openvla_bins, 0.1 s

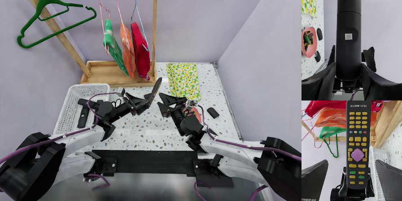R 54 -5 555, -36 -83 43, -2 47 88, 85. L -21 14 557, 82 -50 29, -1 -51 -86, 46. Camera 703, 0 -47 -88

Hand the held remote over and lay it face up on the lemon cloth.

126 125 131 127 128 128 252 128 128 128 128 128 128 0
